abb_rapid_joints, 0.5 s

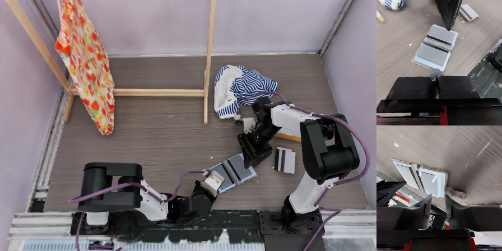R joints 14 99 54 -50 -21 -13, 202 -196 30, -17 34 -92, 40 -83 -38, 37. L joints -88 106 30 44 -40 -24, 111 -68 19, 66 -62 -42, -67 -74 5, 0. Camera -172 0 960, 50 2 -87, 0 -100 -3
T_ROB_R: MoveAbsJ [13.6,99.0,54.1,-50.2,-21.5,-12.8], vmax, fine, tool0;
T_ROB_R: g_MoveTo 36.8;
T_ROB_L: MoveAbsJ [-87.7,106.2,30.4,43.5,-39.7,-24.4], vmax, fine, tool0;
T_ROB_L: g_MoveTo 0.0;

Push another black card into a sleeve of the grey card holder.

T_ROB_R: MoveAbsJ [14.2,98.9,53.2,-49.2,-24.3,-11.7], vmax, fine, tool0;
T_ROB_R: g_MoveTo 36.0;
T_ROB_L: MoveAbsJ [-87.7,106.5,30.0,40.7,-38.5,-24.4], vmax, fine, tool0;
